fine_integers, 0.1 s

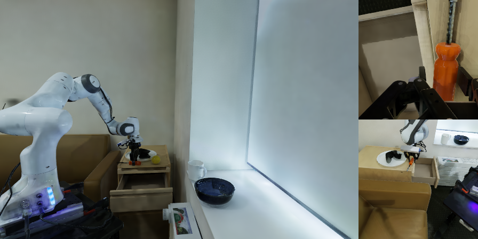R 613 187 212, -2 -4 -100, 83 56 -3, 48. Camera -205 -846 709, 79 60 -13, 60 -80 1
61295,18744,21181,14659,27732,-640,4765

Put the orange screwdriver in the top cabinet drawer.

61640,19113,20876,14653,27730,-57,4774
